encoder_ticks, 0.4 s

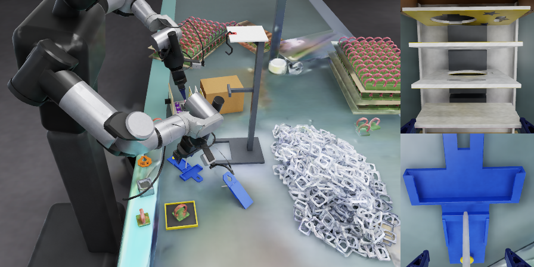R joints -57 -31 51 -71 -76 83 1, 342 -63 53, -20 22 -96, -75 -66 0, 62. L joints -37 81 -52 -119 57 65 24, 332 322 101, 25 6 -97, 18 -98 -1, 83. Camera 384 -1032 962, 1 78 -63, 100 -2 -1
1394,1695,2626,1238,1186,2988,2060,62,1629,2965,1455,695,2700,2793,2320,83

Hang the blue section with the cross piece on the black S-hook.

1389,1701,2611,1297,1156,2992,2008,61,1623,2980,1463,681,2717,2800,2320,73
